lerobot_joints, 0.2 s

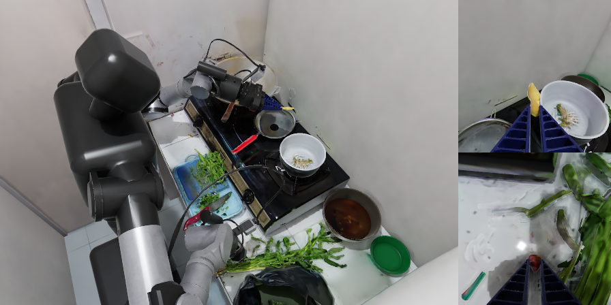R joints 12 -79 27 -137 -24 52 -34, 241 -314 12, 44 6 -90, 13 -99 0, 14. L joints -42 21 -16 -110 30 55 75, 548 -24 310, 76 -61 -24, -58 -80 16, 12. Camera 47 -612 1081, 27 52 -81, 89 -46 0
{"right_j1.pos": 11.6, "right_j2.pos": -79.1, "right_j3.pos": 27.4, "right_j4.pos": -136.7, "right_j5.pos": -24.4, "right_j6.pos": 51.6, "right_j7.pos": -34.3, "right_grip.pos": 14, "left_j1.pos": -41.5, "left_j2.pos": 21.3, "left_j3.pos": -16.0, "left_j4.pos": -110.2, "left_j5.pos": 30.4, "left_j6.pos": 54.6, "left_j7.pos": 74.8, "left_grip.pos": 12}

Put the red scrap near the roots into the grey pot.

{"right_j1.pos": 11.6, "right_j2.pos": -79.1, "right_j3.pos": 27.4, "right_j4.pos": -136.7, "right_j5.pos": -24.4, "right_j6.pos": 51.6, "right_j7.pos": -34.3, "right_grip.pos": 8, "left_j1.pos": -56.9, "left_j2.pos": 18.2, "left_j3.pos": -18.9, "left_j4.pos": -91.9, "left_j5.pos": 39.3, "left_j6.pos": 60.9, "left_j7.pos": 76.4, "left_grip.pos": 7}
